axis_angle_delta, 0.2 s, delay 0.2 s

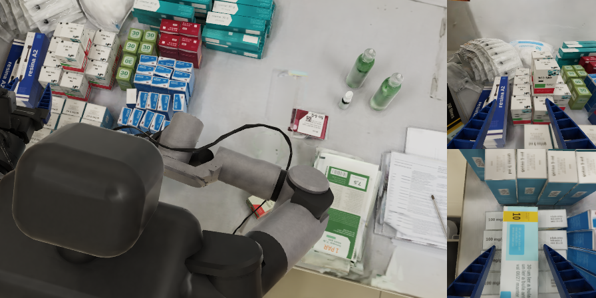R 237 82 71, -1 50 -87, 100 3 1, 73. L 338 340 174, 96 6 -27, 6 -100 0, 72. Camera -39 -217 1338, 28 7 -96, 25 -97 0

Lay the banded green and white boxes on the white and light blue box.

right position: 0.0 -1.5 2.6; rotation: -0.29 0.24 0.93 1.8; gripper: 7.4
left position: 0.0 0.0 0.0; rotation: -0.87 -0.43 -0.23 0.1; gripper: 7.3
